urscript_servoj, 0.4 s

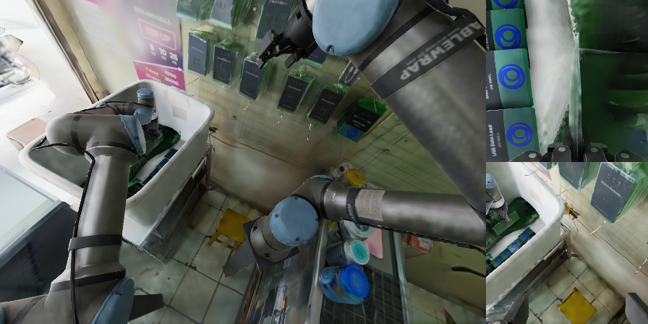R joints -72 -54 -110 -79 84 15, 370 -353 435, 48 3 -88, 2 -100 -2, 88. L joints -101 -173 -37 -67 94 215, 794 41 -245, -11 11 -99, 72 70 0, 9. Camera -59 -40 663, 49 -36 -80, -37 -91 19
servoj([-1.2511, -0.9402, -1.9221, -1.3852, 1.4682, 0.2690]) # right
rq_move(0) # right
servoj([-1.7552, -3.0175, -0.6477, -1.1625, 1.6347, 3.7512]) # left
rq_move(229) # left

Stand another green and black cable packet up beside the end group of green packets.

servoj([-1.7556, -3.0218, -0.6374, -1.1775, 1.6363, 3.7506]) # left
rq_move(186) # left
